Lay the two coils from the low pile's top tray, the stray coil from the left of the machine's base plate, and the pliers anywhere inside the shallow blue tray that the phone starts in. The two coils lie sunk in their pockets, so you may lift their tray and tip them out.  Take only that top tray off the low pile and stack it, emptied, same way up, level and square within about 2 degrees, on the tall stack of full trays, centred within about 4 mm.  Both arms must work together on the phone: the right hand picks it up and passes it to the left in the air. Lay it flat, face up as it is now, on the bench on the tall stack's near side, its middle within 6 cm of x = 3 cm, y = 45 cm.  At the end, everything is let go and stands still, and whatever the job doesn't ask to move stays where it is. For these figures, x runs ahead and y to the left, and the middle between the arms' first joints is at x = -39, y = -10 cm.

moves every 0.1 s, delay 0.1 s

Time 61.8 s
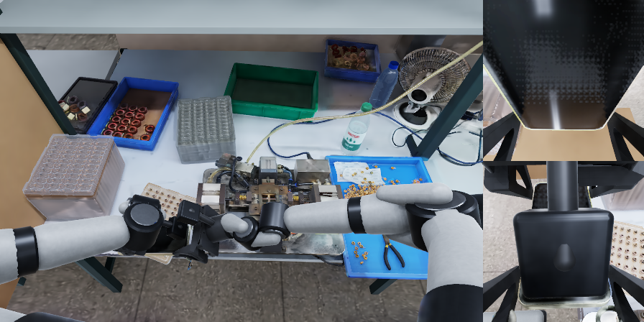C551 R460664328413549502503501600077e572593303 L432665328459591500499499400077e410573271

L499501500500500500479
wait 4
R500500500500499500514
R500499500500499500514
R500499500500500500513
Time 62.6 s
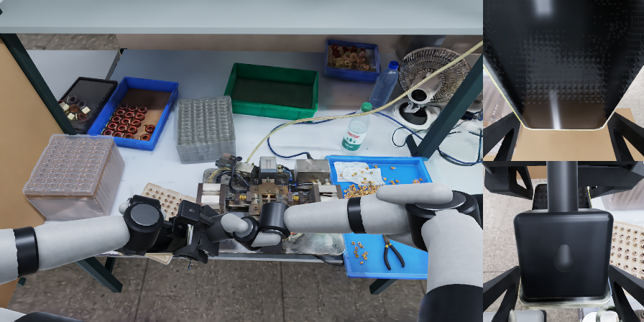C551 R460663328413549501502501600083e572593303 L432665328459591499499499400077e410573271

R501503499 L500498501
R502503499
R501502499
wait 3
R507497500
R513494500
